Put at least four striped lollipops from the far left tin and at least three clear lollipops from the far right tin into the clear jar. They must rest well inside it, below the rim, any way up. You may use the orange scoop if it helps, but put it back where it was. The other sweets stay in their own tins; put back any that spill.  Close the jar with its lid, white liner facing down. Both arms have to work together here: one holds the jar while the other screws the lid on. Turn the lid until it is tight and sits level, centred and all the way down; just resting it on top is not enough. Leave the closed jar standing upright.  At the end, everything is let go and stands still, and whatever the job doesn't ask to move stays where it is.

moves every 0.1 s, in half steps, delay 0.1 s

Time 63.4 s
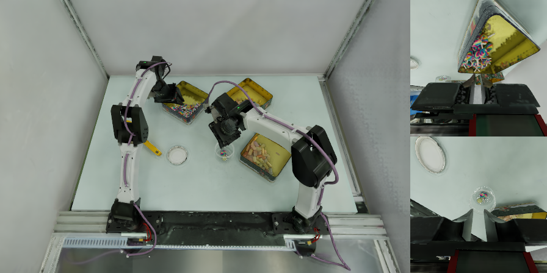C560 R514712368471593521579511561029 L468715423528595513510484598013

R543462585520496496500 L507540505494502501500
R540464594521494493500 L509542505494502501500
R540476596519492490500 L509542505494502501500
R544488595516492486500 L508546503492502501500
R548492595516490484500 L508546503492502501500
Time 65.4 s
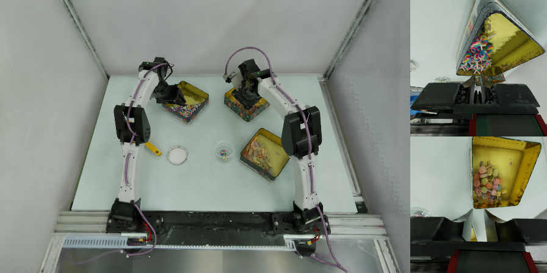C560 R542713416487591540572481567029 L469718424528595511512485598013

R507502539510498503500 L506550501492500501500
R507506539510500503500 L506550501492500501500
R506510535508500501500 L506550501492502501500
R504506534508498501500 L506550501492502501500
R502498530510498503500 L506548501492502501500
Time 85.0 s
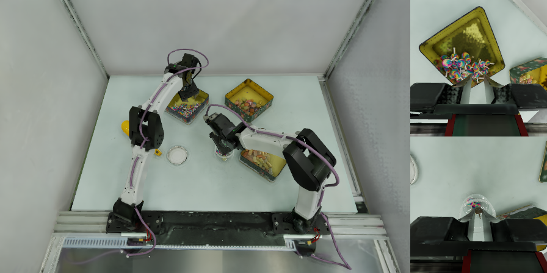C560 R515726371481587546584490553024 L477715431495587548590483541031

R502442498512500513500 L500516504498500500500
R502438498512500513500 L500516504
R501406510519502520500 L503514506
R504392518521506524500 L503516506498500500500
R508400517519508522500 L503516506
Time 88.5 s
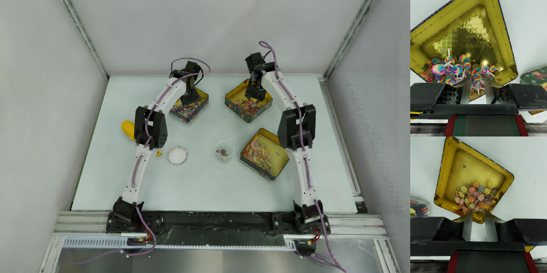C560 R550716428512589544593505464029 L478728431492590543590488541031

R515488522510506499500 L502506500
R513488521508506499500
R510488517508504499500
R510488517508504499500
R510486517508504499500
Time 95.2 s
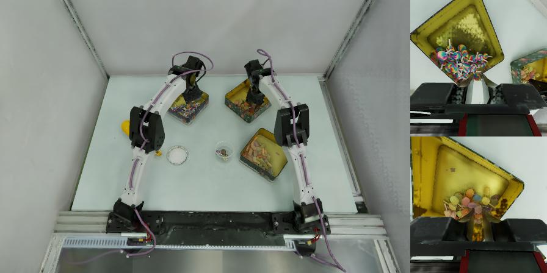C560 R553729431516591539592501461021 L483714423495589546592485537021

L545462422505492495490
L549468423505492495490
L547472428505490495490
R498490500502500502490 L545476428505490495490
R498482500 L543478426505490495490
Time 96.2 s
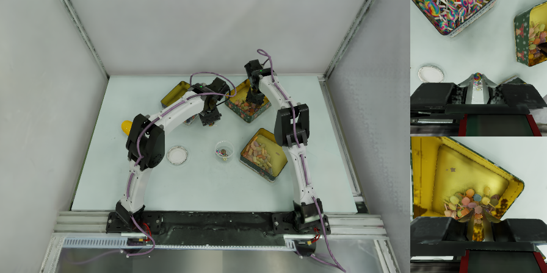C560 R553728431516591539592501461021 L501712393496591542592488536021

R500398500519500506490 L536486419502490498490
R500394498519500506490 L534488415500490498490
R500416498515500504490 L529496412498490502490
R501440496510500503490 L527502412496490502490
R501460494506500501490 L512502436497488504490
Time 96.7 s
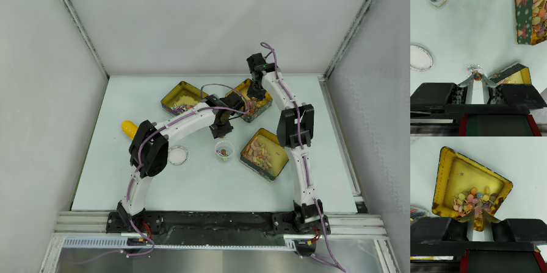C560 R552718432514588545592506461021 L512712378497591541593487535021

R503466494 L498518454495488507490
R503466494 L489534473493488511490
R501466494 L482532486495488511490
R501466494 L480546488494490513490
R502470498 L481554490492492515490
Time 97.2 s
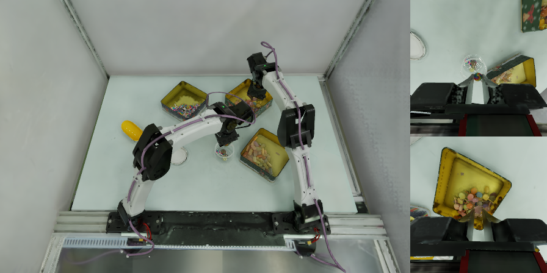C560 R552716431514588546592506461020 L516714371496592539592489537021

R502482498 L481556492492492515490
L481548492494494515490
R502512498 L483540494494494513490
R502514500 L483530494495494511490
R500510500 L485528496495494511490
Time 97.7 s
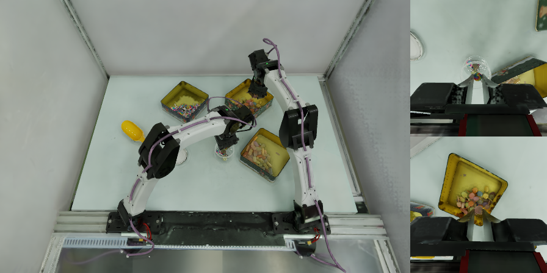C560 R552712431513587548592508461020 L515721371491593536592495538021

R500510500 L487528496497494510490
R500510500 L487526496497494508490
R500510502 L490524497497494508490
R500510502 L490518497499494506490
R500510502 L490514497499494506490
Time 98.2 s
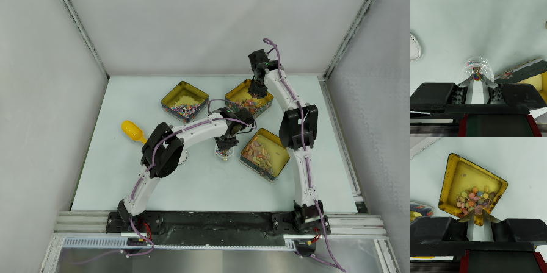C560 R552712431513587548592508461020 L515725370488593533593499538021

R500510500 L490510497499494506490
R500510500 L490506497500494504490
R500510500 L492506497501494506490
R500510500 L492506497500494504490
R500508502 L490506497500494504490
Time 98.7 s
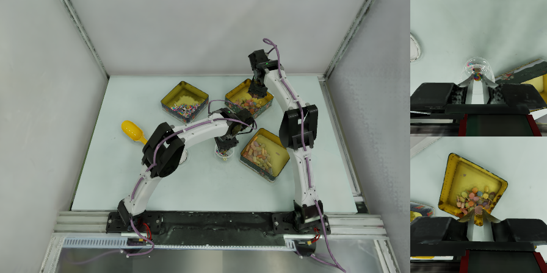C560 R552712431513587548592507461020 L514726370487593533592499539021

R500506500 L492504499
L494504499
R500496502 L494504497
R500492502 L496504499
R500492502 L496504497
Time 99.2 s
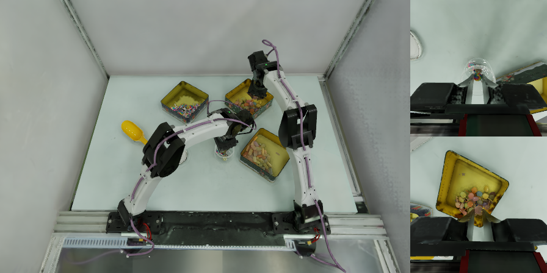C560 R553714431513587547592507461020 L514726371485593534591500541021

R500494502 L498504496
R500494502 L498504496
R500494502 L498504496
R500494502 L496504499
R500494502 L496504499
R500494502 L498502498
R500494502
R500494502
hold
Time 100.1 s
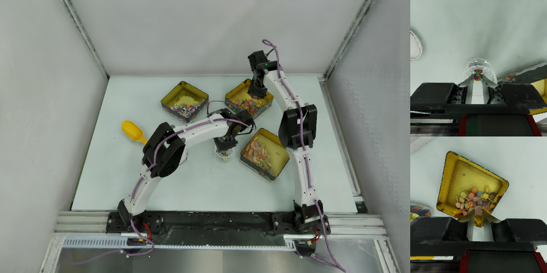C560 R552714431513587547592507461020 L513726370485593533591500541021

hold
hold
hold
L500500500500502500514
L500500500500502500508
L500500500500502500507
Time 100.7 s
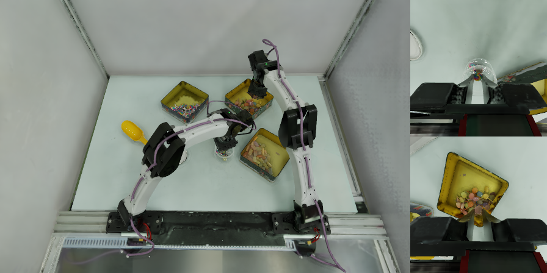C560 R552713431513587547592507461020 L513726370485593533591500541026

hold
hold
hold
hold
R487480477 L502468500503500494500
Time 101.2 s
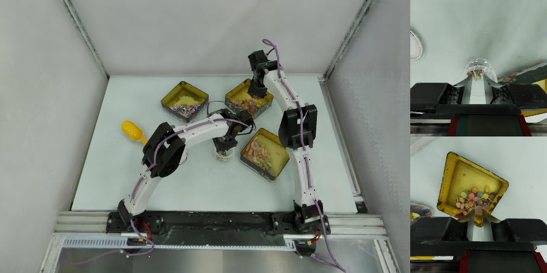C560 R552713431513587547592507461020 L513727370484593533591501541028

R474460455 L502438500509500489500
R459458431502496500490 L498414502512500482500
R449456412504494500490 L496390502515500476500
R436456409508492501490 L495378507517498474500
R447462446514494502490 L501404506513498478500
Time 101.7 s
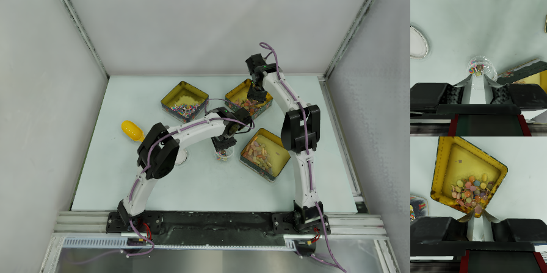C560 R548710419513589544594503465020 L512717369490592537591494540028

R450476456514496502490 L477432513507496477500
R456490451514498502490 L452458516501492478500
R451498434510496501490 L430462523497490474500
R455490447510498503490 L455454526502492471500
R449478450515496504490 L463450529504494467500
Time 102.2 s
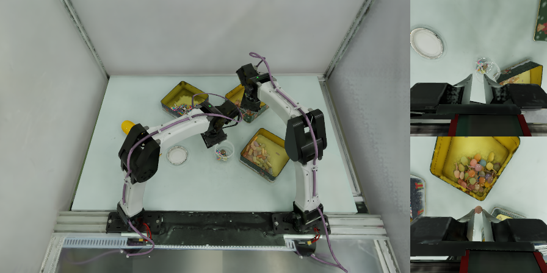C560 R542710408512588546595502470020 L502712370493593536589489545028

R451480450517498504490 L461462527502494468500
R453490429512496502490 L445474527496492466500
R459490445512498502490 L459474527498494472500
R455488445513498504490 L460470535500494470500
R457492445513498504490 L467470538500496468500
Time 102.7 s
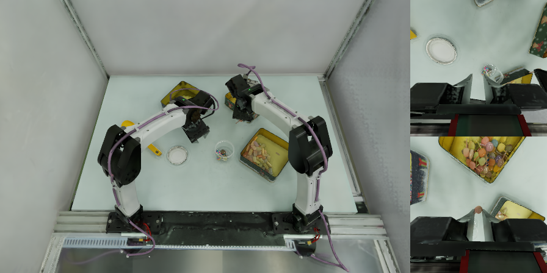C560 R532708396509586550597503477020 L488710375501595532582481553028

R455496429510498503490 L453472544497494464500
R461496442510498503490 L463472541500494470500
R459492443510498503490 L472470550500496470500
R462496440510498503490 L485470558502498468500
R457500427510498501490 L481470573499496464500
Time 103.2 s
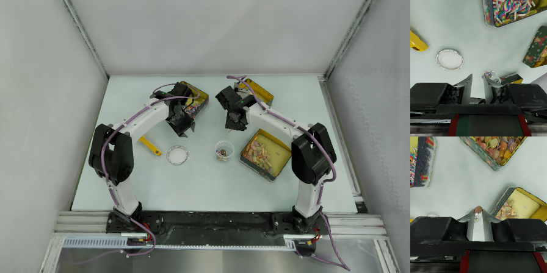C560 R525708385507585553598503482020 L478710381511596527576475559028

R464498440508498503490 L487470570502494469500
R469504449508500501490 L494474583502494469500
R481512458506502499490 L509474584500496470500
R482522454504502498490 L512472599500496466500
R483532460501502496490 L505476606496492466500
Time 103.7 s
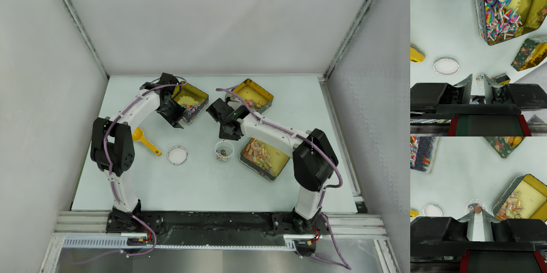C560 R519709376505584554599502487020 L474709393520595526569468565028

R486538469499502494490 L499478601494490467500
R498544484497504492490 L504478594492492469500
R505544491497506492490 L512476563495496474500
R505558491495506489490 L517484552495496476500
R505560491495504489490 L519490542495496476500
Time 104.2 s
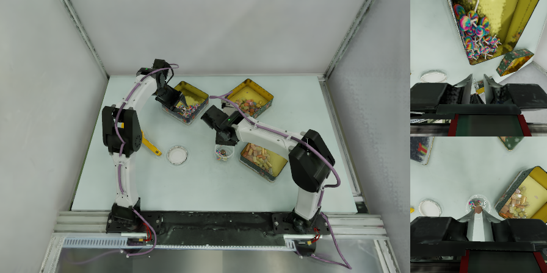C560 R516713372507585553599499488020 L472710412530593523560463571028

R503560492495504489490 L520490548497494476500
R503552492495504491490 L516492546497494478500
R503548492495504491490 L514496532498494482500
R501542492497504492490 L517494524500494486500
R501540492497504492490 L520492518502496488500
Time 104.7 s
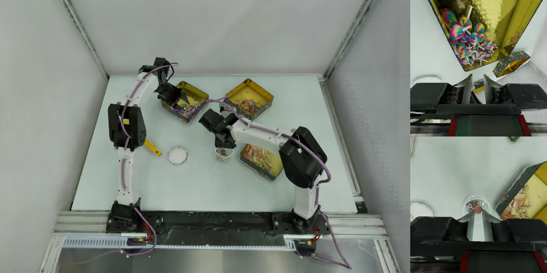C560 R517719372511586549599494488020 L473714417534592521557462573028

R499536494497504494490 L522492517502496488500
R499532494499502494490 L523496519504496487500
R497530494499502494490 L523500521504496487500
R498530496 L523502523504496487500
R498526496 L523500519504496487500
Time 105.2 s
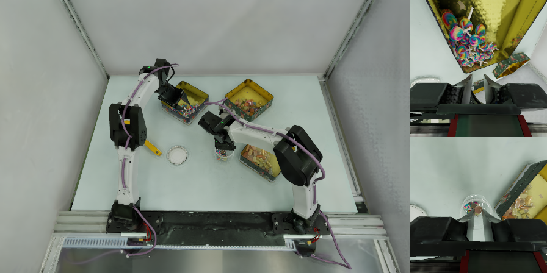C560 R517723372514587547599491488020 L473715418535591521556462574028

R496520497 L522500515502498488500
R498516496 L522494513503498490500
R497516494 L522492511503498490500
R497516494 L520492512503498490500
R497516494 L520490512505498489500
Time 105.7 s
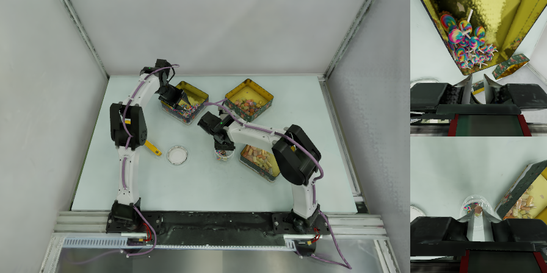C560 R517724372514587547599491488020 L474716419535591521555462574028

R499516494 L517490510505500489500
R501514496 L513492508503500492500
R505510495 L508496503
R507508495
R507506495
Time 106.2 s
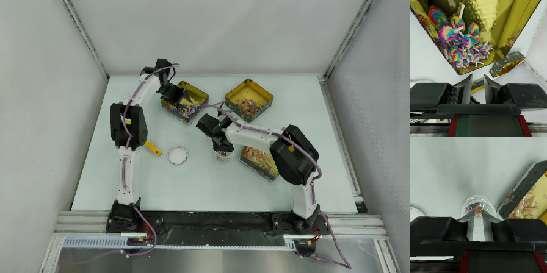C560 R516726372515586548599490487020 L476715420539589523553458574028

R504504498
hold
hold
hold
R500498500498500500514 L498500500500500502485
R500498500498500500508 L498500500500500502485
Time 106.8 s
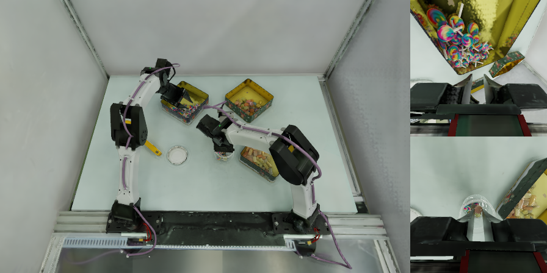C560 R517726371516587548599490487020 L476715420539589523553458574026

R500498500498500500507 L498500500500500502489
hold
hold
hold
hold
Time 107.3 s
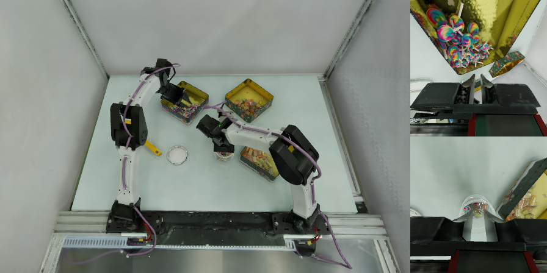C560 R517726371516587548599489487028 L476715420539589523553458574014

R500466500505500505500
R500436500510500513500
R498436500512500513500
R500408504517496520500
R505396505521492524500
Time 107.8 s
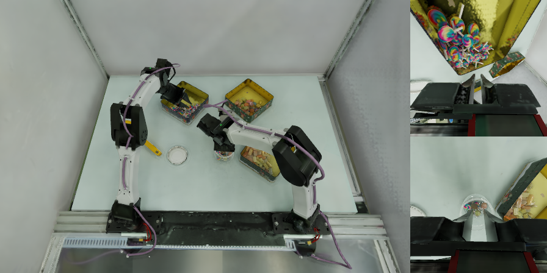C560 R517723371514586549599492486028 L476715420539589523553458574014

R510408503519492520500
R517416510523478519500
R525426519525468519500
R534440526526456517500 L502500500
R530438532528450517500
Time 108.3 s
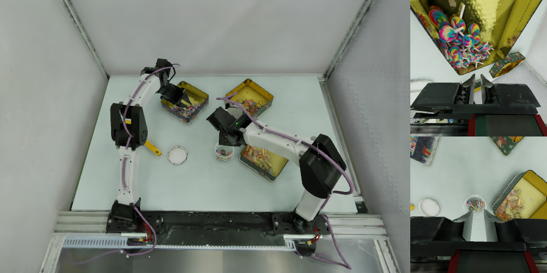C560 R522708372500581559600503495028 L476715420539589523553459574014

R519438540532444516500 L506508499498502500500
R513442539532440516500 L510514499
R513446539534438514500 L512520499496502500500
R513444537534436514500 L514522496496504500500
R511438537536436516500 L512520499
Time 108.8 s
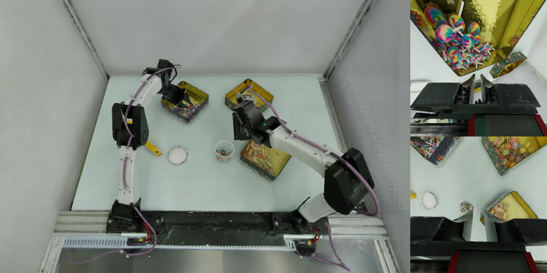C560 R531702378478573565597509522028 L478718420539590521554460574014

R508436535538434515500 L510516499
R508436531538434515500 L508514501498502500500
R508436529540432515500 L508514503
R507436527540432515500 L509516505
R505438524540434515500 L506516501
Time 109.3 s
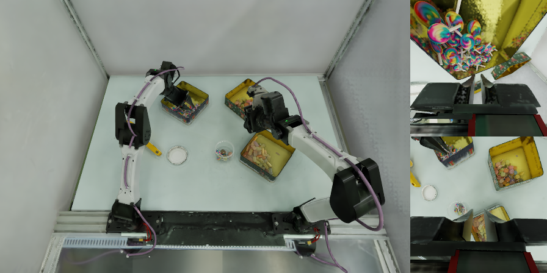C560 R538696384458563565588511547028 L479720420538590519555461574014

R494444513536444512500 L504508503
R489446507534448512500 L505506505500502500500
R487450508532454510500 L505508505
R491450509530458510500 L505508505
R496450515530464510500 L504508498
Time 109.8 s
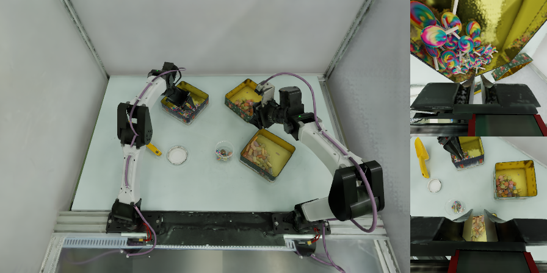C560 R542692387440555559574509567028 L480722420538591518556462574014

R492452515525468509500 L502504498
R488450516525470509500 L502504500
R490450515525470509500 L502508502
R494452513525470509500 L504510501
R495456511523474509500 L504510501
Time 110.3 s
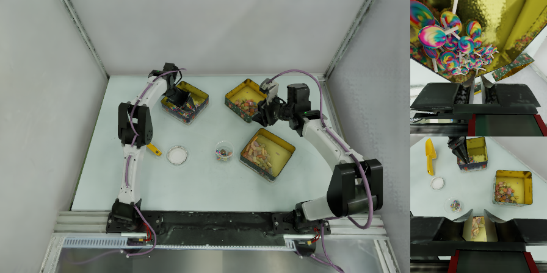C560 R544690389432549554565506576028 L481723420538591517556462574014

R491462507519478508500 L504506501
R486464504517482506500 L504502501
R484466504515484506500 L504504501
R486468504515486506500 L504504501
R488470503513488504500 L504504501
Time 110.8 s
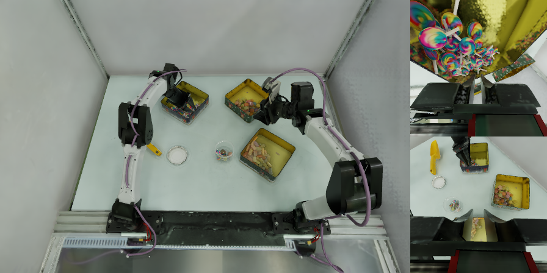C560 R544688389428546552561505579028 L481724420538591517556462574014

R488472503513490504500 L504504501
R491472505511492505500 L502504500
R494480503508494503500 L502504498
R497484504508496503500 L500504498
R499490504506498501500 L500504498
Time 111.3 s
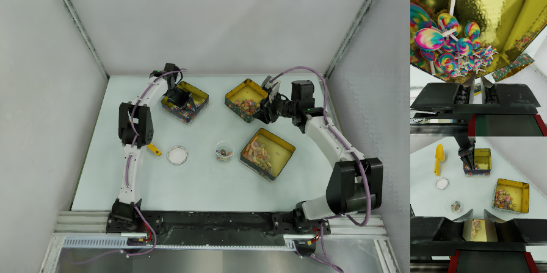C560 R543686389425543550557503582028 L481724421538591518556461573014

R500494504 L500504496
L500504496
L500504496
L500504496
L500504496
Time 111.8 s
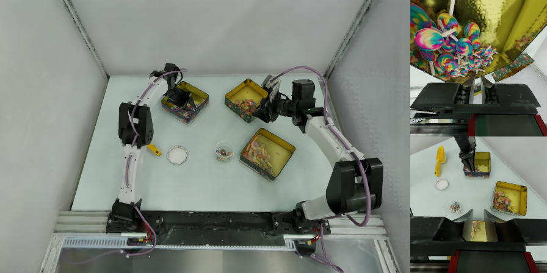C560 R542685390425542551556502583028 L481724421538591518556461573014

L500502496
L500502496
hold
hold
hold
